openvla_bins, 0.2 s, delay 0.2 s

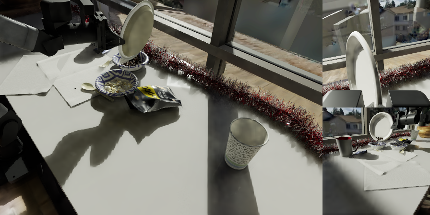R -135 -220 710, 86 -26 45, 49 67 -55, 5. Camera 476, 3 -74 -67

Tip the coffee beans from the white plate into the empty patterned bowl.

125 126 128 125 132 123 0
